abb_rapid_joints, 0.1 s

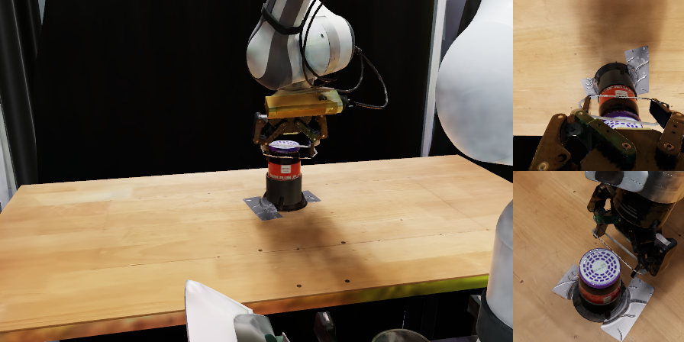R joints 11 22 -1 -121 -13 158 22, 629 106 120, 25 -6 -97, 3 100 -5, 83. Camera -320 298 435, 93 -12 -34, -13 -99 -1
MoveAbsJ [11.1,21.9,-1.0,-121.2,-13.1,158.5,22.3], vmax, fine, tool0;
g_MoveTo 83.3;

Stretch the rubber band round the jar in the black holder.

MoveAbsJ [11.1,24.0,-1.5,-120.4,-13.8,161.3,22.7], vmax, fine, tool0;
